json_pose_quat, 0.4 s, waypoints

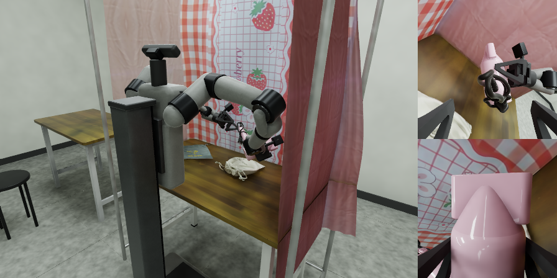R 414 -230 186, 90 30 -33, -10 -59 -80, 66. L 461 -28 255, -2 -99 -14, -73 -8 68, 75. Camera -639 -755 651, 73 60 -34, 64 -77 0
{"right": {"position": [0.414, -0.230, 0.186], "rotation": [0.358, -0.766, 0.276, -0.457], "gripper": 0.066}, "left": {"position": [0.461, -0.028, 0.255], "rotation": [0.605, 0.691, -0.303, 0.253], "gripper": 0.075}}

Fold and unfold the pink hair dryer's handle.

{"right": {"position": [0.419, -0.222, 0.194], "rotation": [0.359, -0.740, 0.315, -0.473], "gripper": 0.025}, "left": {"position": [0.464, -0.033, 0.255], "rotation": [0.613, 0.689, -0.289, 0.258], "gripper": 0.077}}
